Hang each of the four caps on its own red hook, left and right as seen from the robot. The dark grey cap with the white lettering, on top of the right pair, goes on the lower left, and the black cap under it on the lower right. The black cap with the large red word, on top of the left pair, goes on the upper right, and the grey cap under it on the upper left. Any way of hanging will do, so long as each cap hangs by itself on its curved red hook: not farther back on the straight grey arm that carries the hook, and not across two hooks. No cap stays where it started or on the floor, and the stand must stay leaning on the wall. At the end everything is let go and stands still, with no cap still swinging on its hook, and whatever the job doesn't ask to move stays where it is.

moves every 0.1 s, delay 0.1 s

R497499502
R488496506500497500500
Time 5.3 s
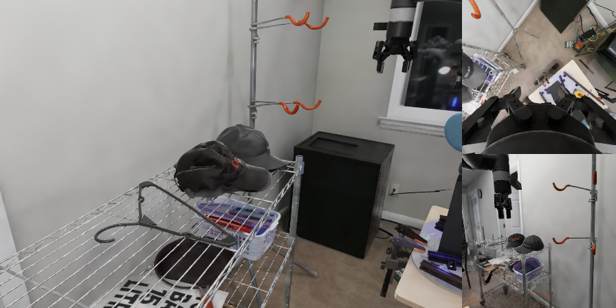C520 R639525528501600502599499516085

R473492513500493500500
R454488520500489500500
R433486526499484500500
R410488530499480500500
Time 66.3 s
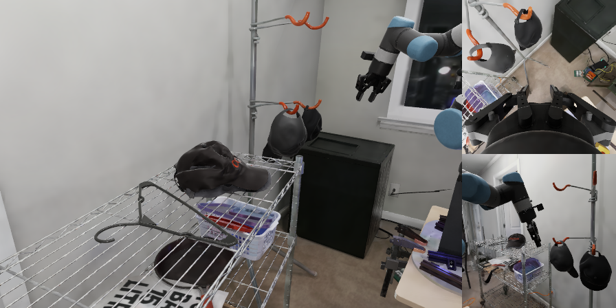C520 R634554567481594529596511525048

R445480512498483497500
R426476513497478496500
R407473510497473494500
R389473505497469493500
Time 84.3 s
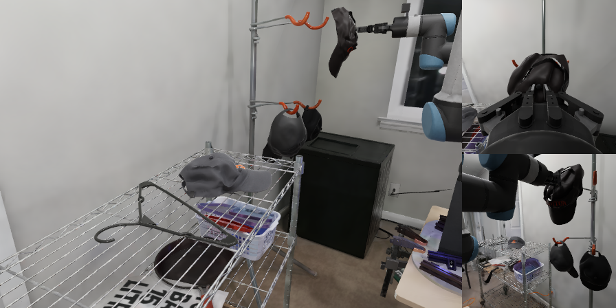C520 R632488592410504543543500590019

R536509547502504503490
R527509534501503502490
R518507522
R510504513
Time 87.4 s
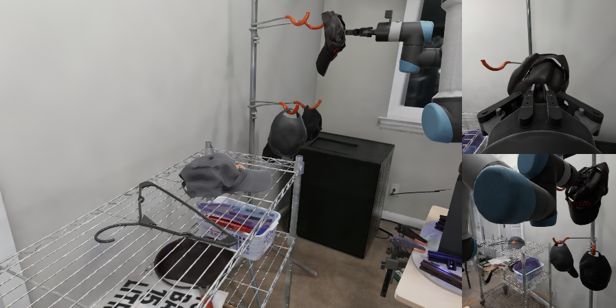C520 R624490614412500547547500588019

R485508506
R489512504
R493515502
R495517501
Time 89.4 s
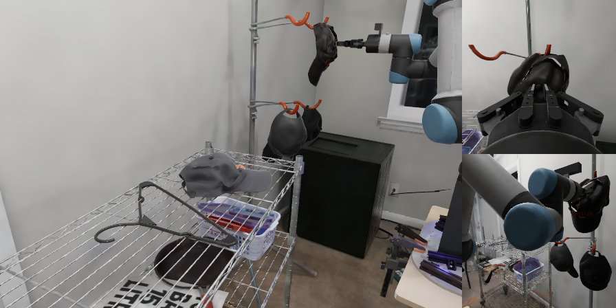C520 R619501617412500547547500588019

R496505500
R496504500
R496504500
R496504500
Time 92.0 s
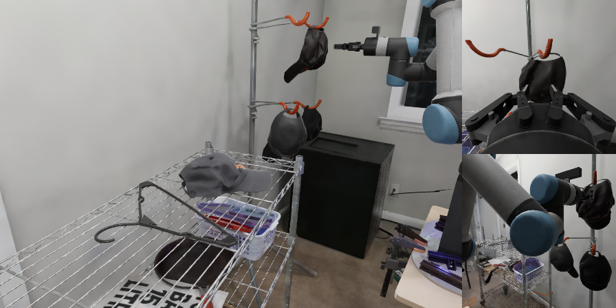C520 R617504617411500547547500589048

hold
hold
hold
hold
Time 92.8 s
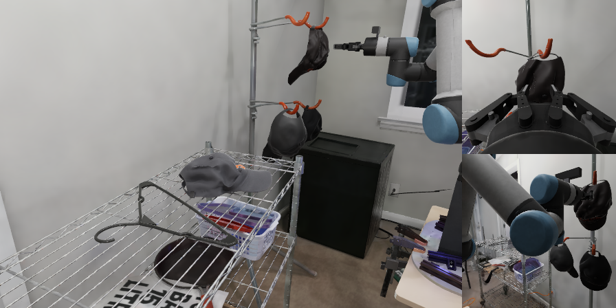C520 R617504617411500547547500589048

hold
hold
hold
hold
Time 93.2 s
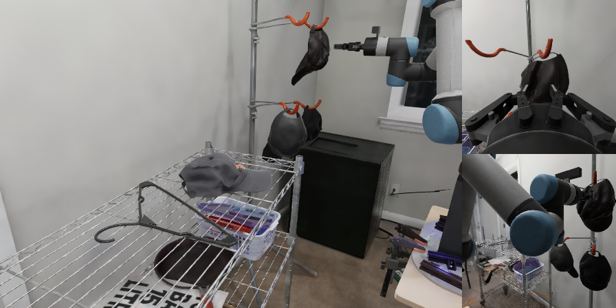C520 R617504617411500547547500589048

R496499495
R485497480498501498500
R471497456496501494500
R459502428493502489500
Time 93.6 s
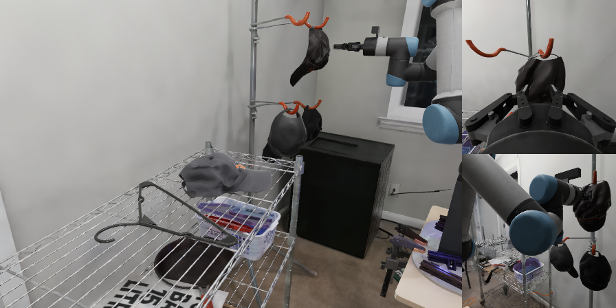C520 R615504615412501547547501588048

R452513401491501484500
R454529380490500479500
R466528402492500483500
R475539398493498481500
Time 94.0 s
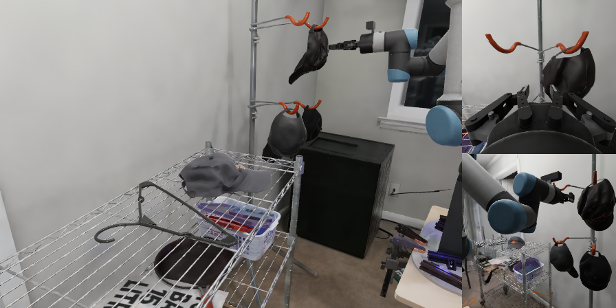C520 R603507592413516547548502588048

R484543405494497481500
R491540419496497484500
R495530441497497488500
R498520463498498492500
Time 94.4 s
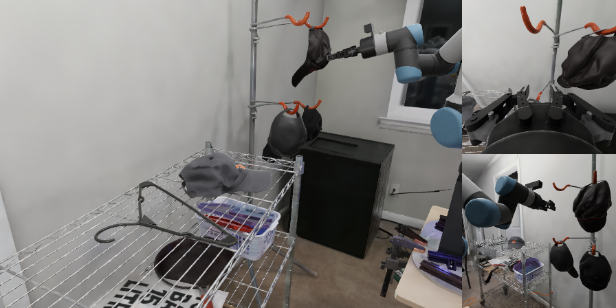C520 R598516571416531544546500589048

R499511480499499496500
R500505490
R500502495
R500501498
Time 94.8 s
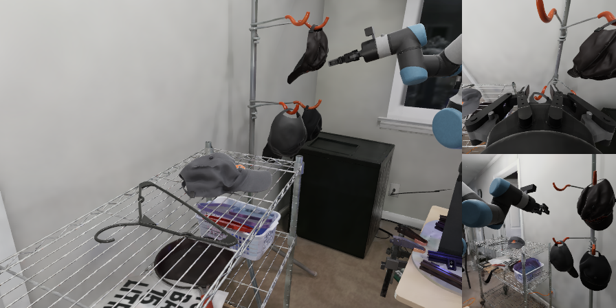C520 R598519567416534543546499589048

hold
hold
hold
hold
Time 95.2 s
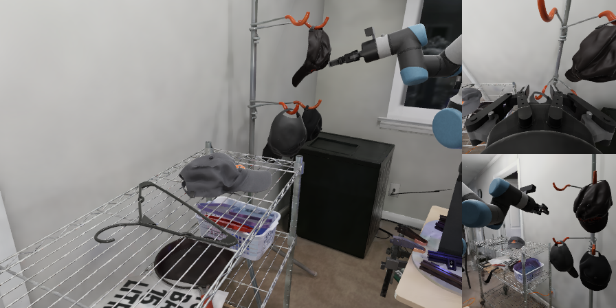C520 R598519566416534543546499589048

hold
hold
hold
hold
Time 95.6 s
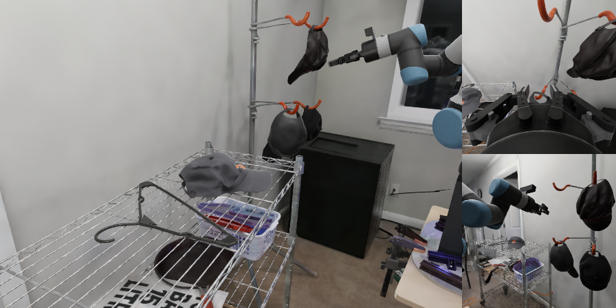C520 R598519566416534543546499589048

hold
R498500501
R493500503499499499500
R484502506497498497500
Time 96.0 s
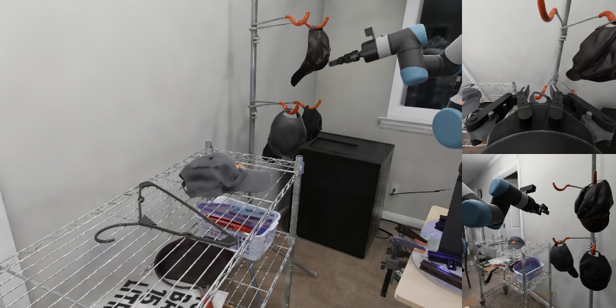C520 R598519566416534543545499589048

R472504510495496495500
R458507512492494492500
R444511512490493490500
R430515509489491487500
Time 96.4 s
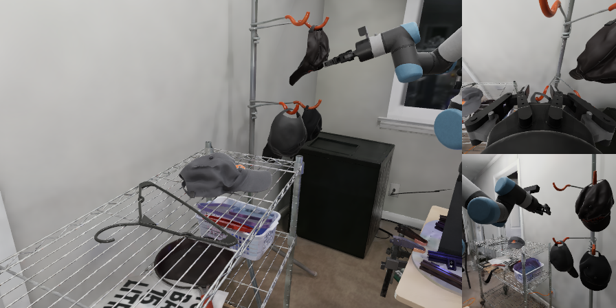C520 R591520569417540538542501591048

R416520504488489484500
R403524495488487481500
R393529484488486478500
R384534470488484476500
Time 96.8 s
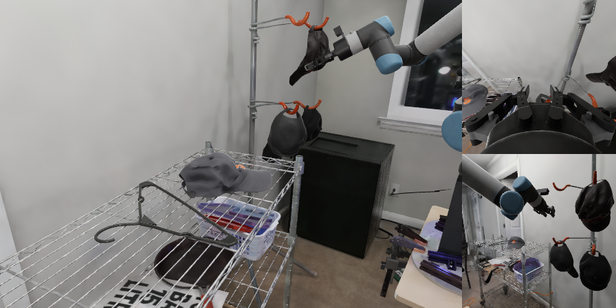C520 R570525571420554526534506594048

R379539454489483473500
R407531458492486479500
R406534445494485477500
R407537430496483475500
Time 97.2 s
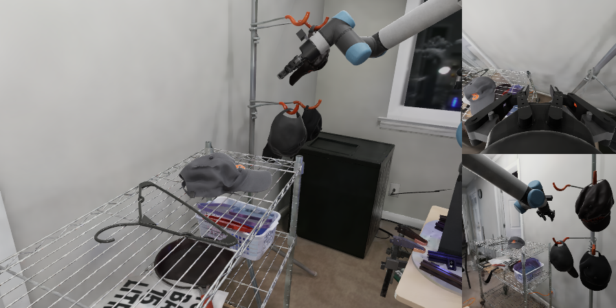C520 R544533562430570510524509597048

R402542411497481472500
R423534425498484477500
R425536411500482476500
R431538399502481475500
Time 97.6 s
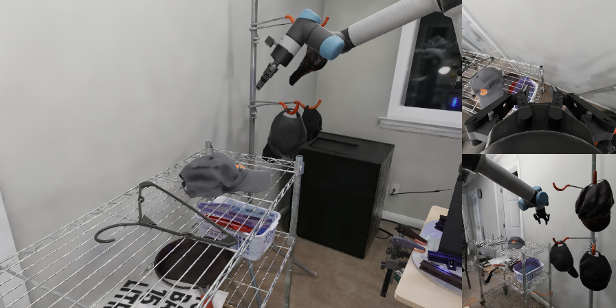C520 R522542545445583499511509599048

R447530417502485480500
R449533403503483478500
R454534393504481477500
R458536380506479475500
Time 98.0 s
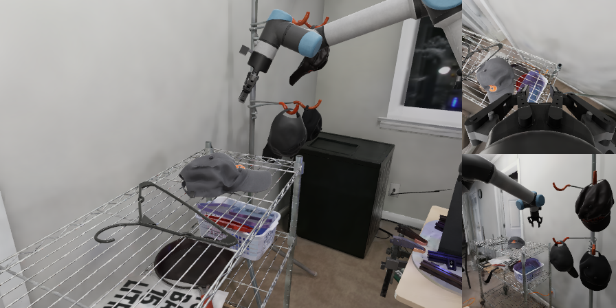C520 R507550523462592493499507600048

R470529403505483480500
R477528399507482480500
R484527400507482481500
R489527398508482481500
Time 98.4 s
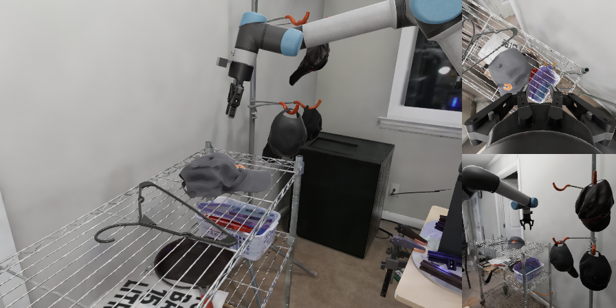C520 R499557498480598493484504599048

R493525400508482482500
R498522410508484484500
R501518426507486487500
R502513446505490491500
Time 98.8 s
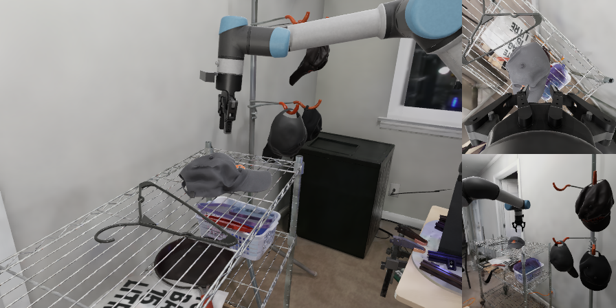C520 R496563475495600497471501596048

R502508465503493494500
R502505480502496497500
R501503490501498498500
R501502495
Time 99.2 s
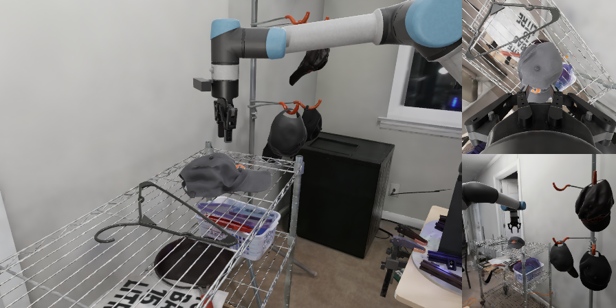C520 R496564467499600500466500594048

R501501498
R501501498
hold
hold
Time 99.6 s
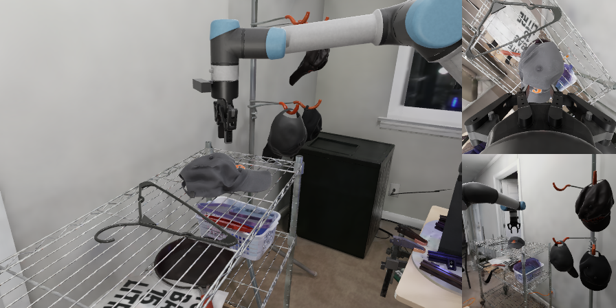C520 R497565466500600500465500594048

hold
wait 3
R494502499500500500492
R489505497500500500492
R485507494500500500492
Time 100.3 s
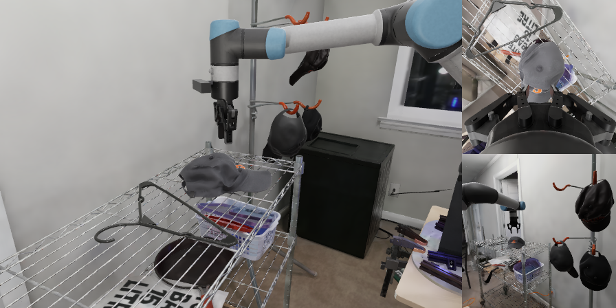C520 R496565466500600500465500594048

R482509493
R481510492
R480510492
R481510492
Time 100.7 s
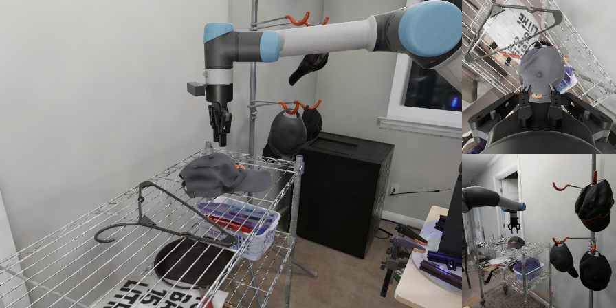C520 R492567465500600500465500594041

R482510492
R487511494
R492512496
R495513498
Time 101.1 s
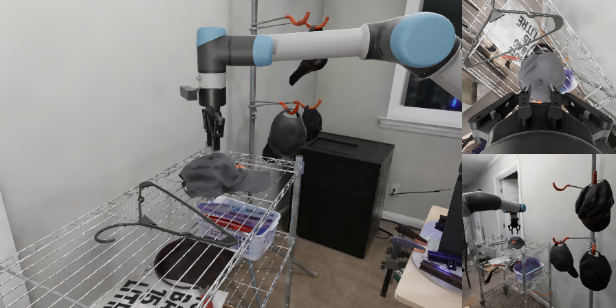C520 R488570463500600500465500594041

R498513499
R499513499
R499512500
R500511500
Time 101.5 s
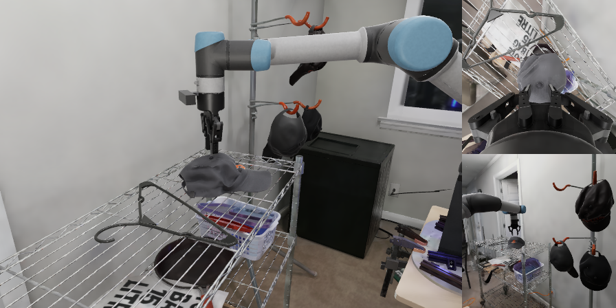C520 R487572463500600500465500594041

R500511500
R501510500
R501510500
R501509500
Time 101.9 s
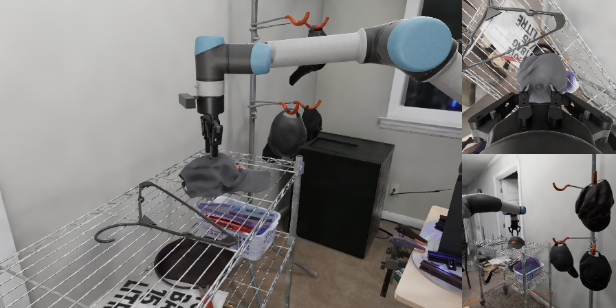C520 R487574463500600500465500594041

R501509500
R500508500
R500508500
R500507500
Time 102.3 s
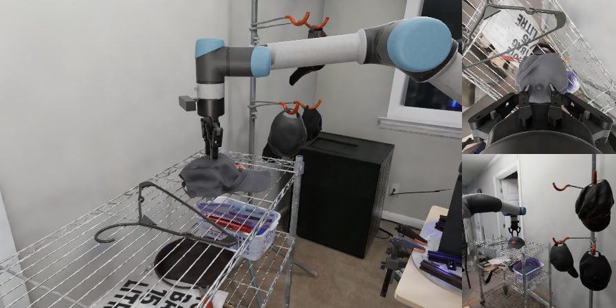C520 R487576463500600500465500594041

R501507500
R501507500
R501507500
R501507500
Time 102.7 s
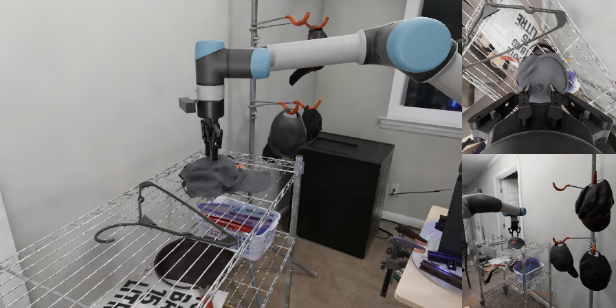C520 R487577463500600500465500594041

R501507500
R501506500
R501506500
R501506500
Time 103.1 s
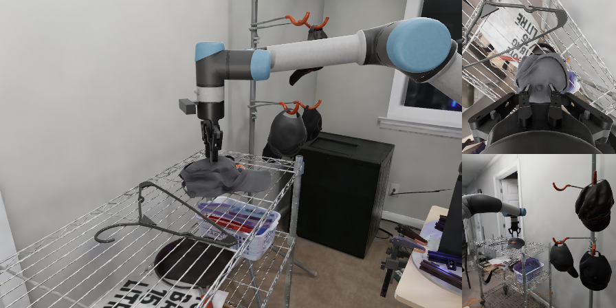C520 R487578463500600500465500594041

R501507500
R501506500
R501505500500500500460
R501504500500500500460
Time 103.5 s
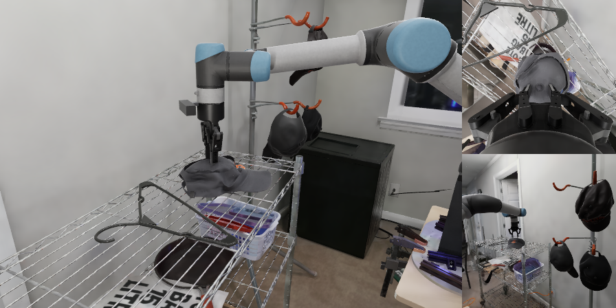C520 R487579463500600500465500594041

R501504500500500500460
R501502500
R500501500500500500472
R500500500500500500481
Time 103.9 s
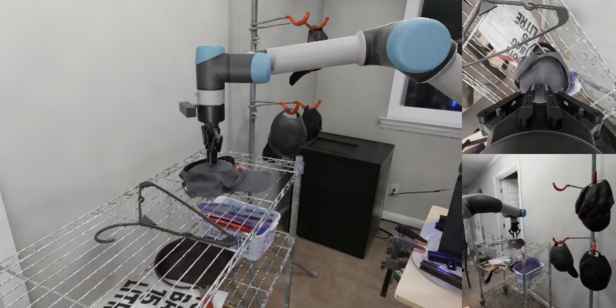C520 R487580463500600500465500594019

R500499500500500500481
R500499500500500500481
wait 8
R501478500
R506440501
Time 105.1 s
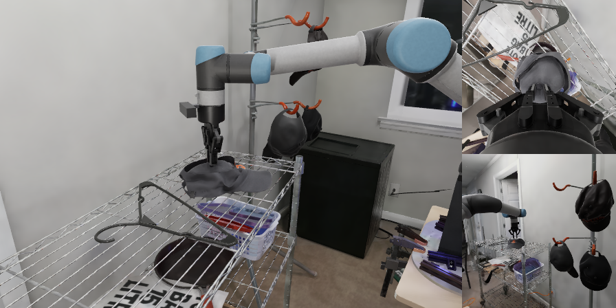C520 R487580463500600500465500594019

R509420501
R508428501
R506446501
R504467501
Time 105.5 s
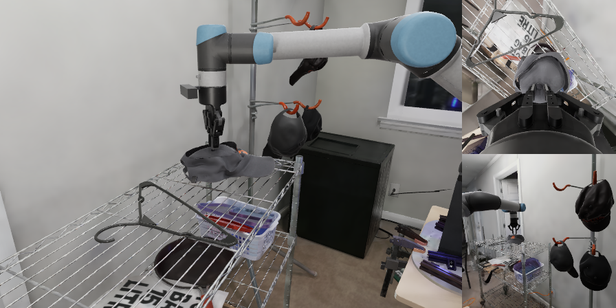C520 R489564463501600500465500594019

R502482501
R500490501
R500494501
R499498501
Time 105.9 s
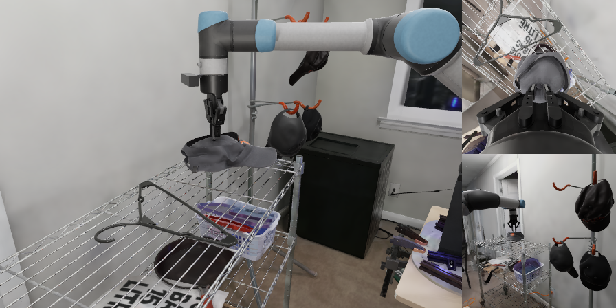C520 R490560462500600500465500594019

hold
R499502501
R499502501
R499502501
R500502500
R500503500
R500503500
R500503500
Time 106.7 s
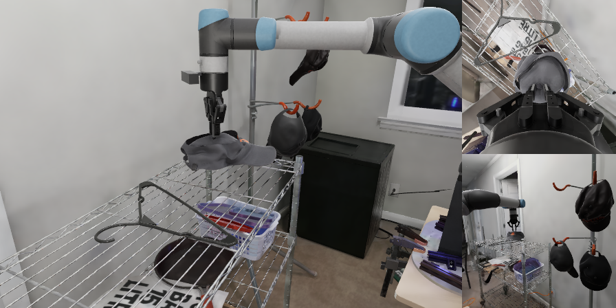C520 R489559463500600500465500594019

R501503500
R500502501
R499502503500501501490
R497501506501501502490
R494500511501502505490
R491497516502502507490
R489493522502503510490
R488491527503503512490
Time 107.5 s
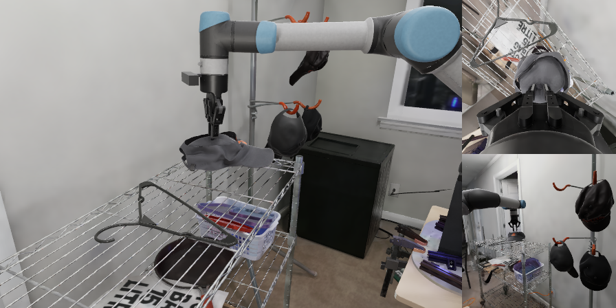C520 R488560466496600501466498594019

R487488532504504514490
R487486536504505516490
R488484540505506518490
R490481544506506520490
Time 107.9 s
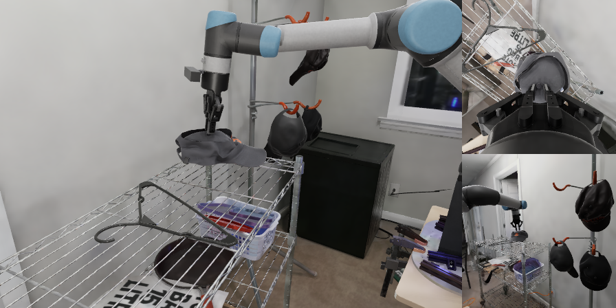C520 R485558474484599505470491595019

R492478548506507521490
R496476551507507523490
R501473553507508524490
R506470555508509525490
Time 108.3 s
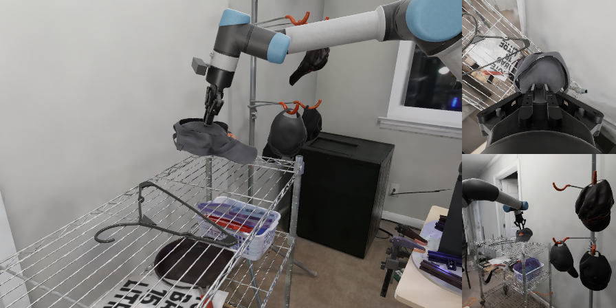C520 R483554485468594512478481596019

R513467556508509526490
R519464556509510527490
R527462555509510527490
R534459554510510528490
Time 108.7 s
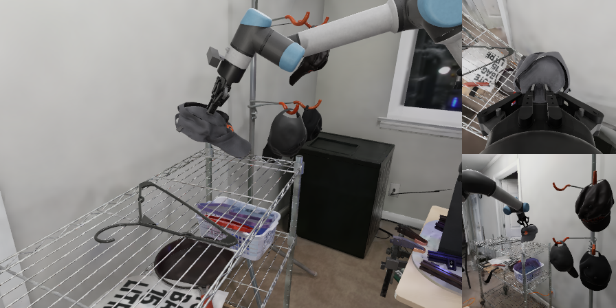C520 R486547499450584521491470595019

R542457553510511528490
R550456550510511528490
R557454547510511528490
R564454544510511528490
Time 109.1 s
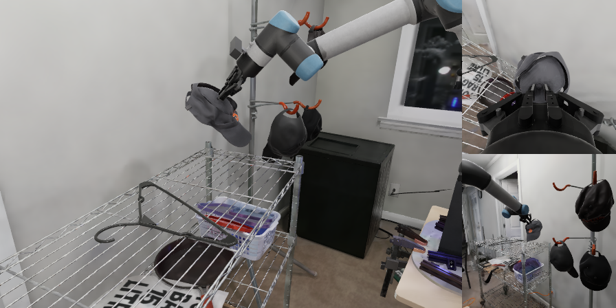C520 R497538511435568533507461592019

R571453540510511528490
R577453536510512527490
R583454531510512527490
R587455526510511526490
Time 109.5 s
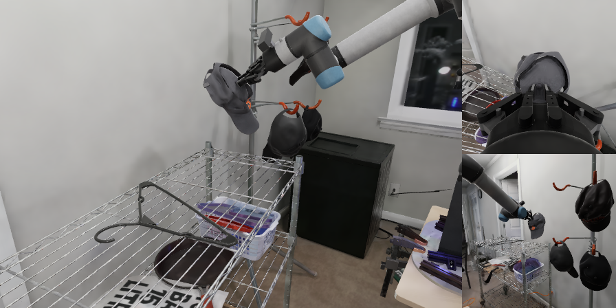C520 R514528520426549545524457587019

R590456521510511526490
R592458516510511525490
R592460512510510524490
R592462508509510522490
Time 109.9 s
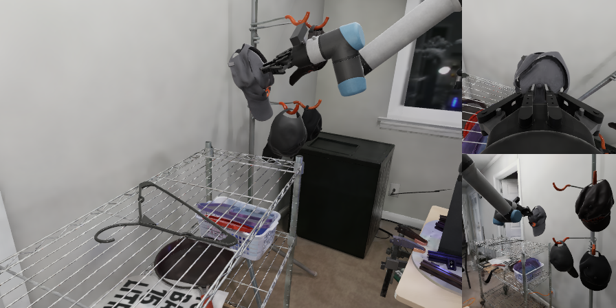C520 R535518525422529556541456580019

R590465504509509521490
R587468501508509520490
R582471498508508518490
R576474497507507517490
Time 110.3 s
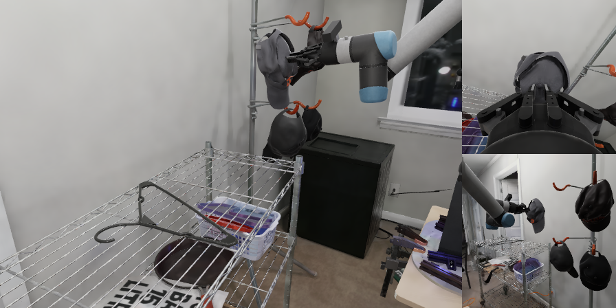C520 R556510525423511563554458573019

R569478495506506515490
R561481495505505513490
R551484494504505511490
R541487495504504508490
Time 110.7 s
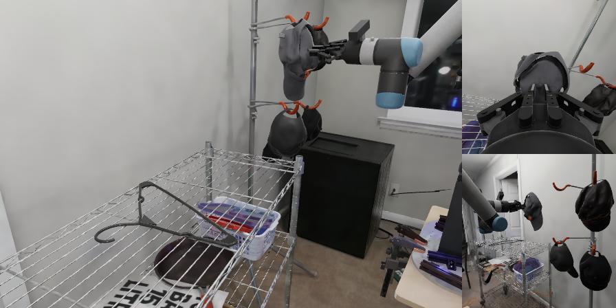C520 R572505524426498567562461568019

R530490496503503506490
R519493497502502504490
R511495498
R506497499
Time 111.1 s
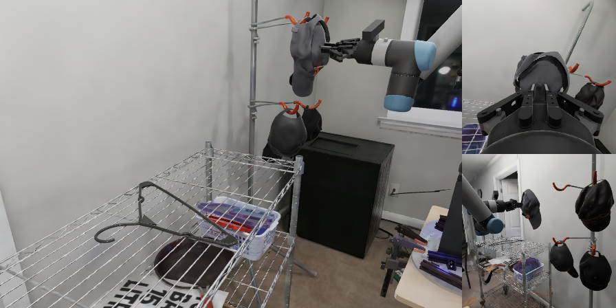C520 R579503523428494569566463566019

R503498500
R502498500
hold
hold
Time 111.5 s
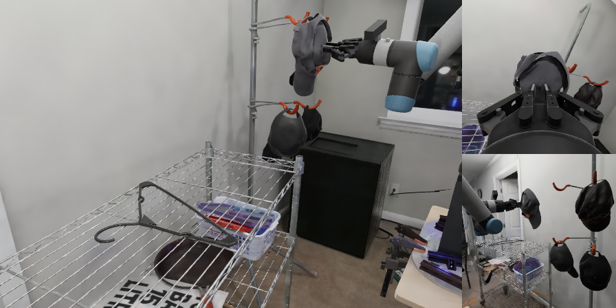C520 R580503523428493569566463565019

hold
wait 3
R498498509499501504490
R495492534497504513490
R495486564496508526490
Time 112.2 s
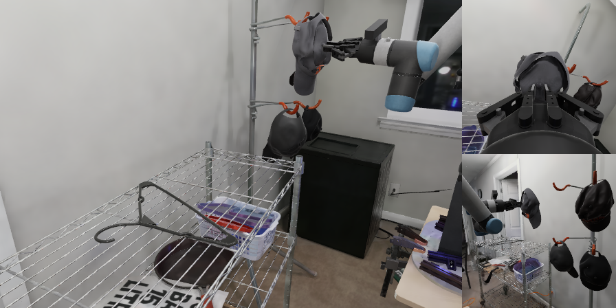C520 R580502524429492569567464565019

R499484591495511537490
R505487601496511542490
R509492590498510537490
R509496564499507527490
